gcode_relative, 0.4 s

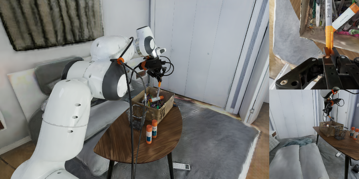R 769 59 198, 26 -23 -94, -14 95 -28, 10. Camera -55 -319 603, 72 51 -47, 57 -82 -2

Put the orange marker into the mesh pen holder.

G91 G1 X-0.3 Y0.1 Z0.4 A0.0 B0.0 C0.0 S0.2
